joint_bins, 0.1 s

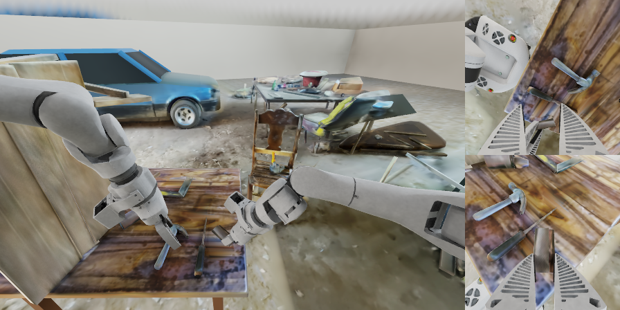R joints 7 -43 -75 -117 99 -57 -40, 479 36 78, 34 37 -86, 75 -66 1, 36. L joints -93 64 149 -131 90 -54 9, 404 199 195, 13 -23 -97, 86 51 0, 69. Base. Camera 48 25 667, 87 0 -50, 0 -100 0

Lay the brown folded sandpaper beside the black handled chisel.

123 128 129 125 137 138 108 0 128 128 128 128 128 128 128 150 128 128 128
